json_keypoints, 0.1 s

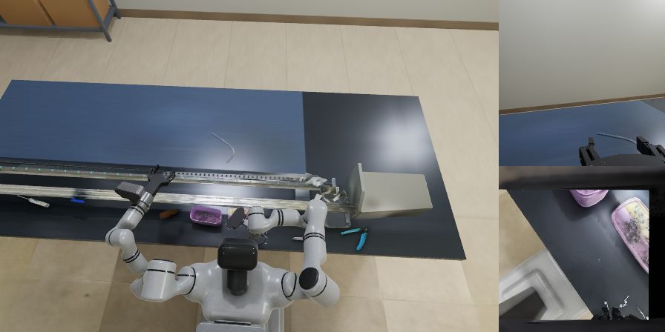R 212 -46 38, 0 0 -100, 82 -57 0, 8. L 427 337 269, 93 -23 -27, -24 -97 2, 66. Camera -95 -34 1325, 47 2 -88, 5 -100 0
{"right": {"points": [211.7, -46.3, 158.0, 200.1, -37.8, 38.0, 223.4, -54.0, 38.0]}, "left": {"points": [315.0, 365.6, 301.4, 416.8, 295.9, 269.5, 437.2, 379.1, 268.1]}}

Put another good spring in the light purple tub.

{"right": {"points": [214.7, -43.6, 149.8, 202.9, -35.1, 29.9, 226.2, -51.4, 29.8]}}
